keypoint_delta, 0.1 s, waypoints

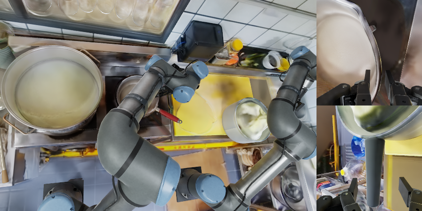R 1059 845 301, -11 72 -69, -7 69 72, 62. L 306 938 352, -29 95 -7, 93 30 20, 23. Camera 1036, 30 91 29, 95 -31 0

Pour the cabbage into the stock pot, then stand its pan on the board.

R499506501501493496501496493 L510483499496498500505501502
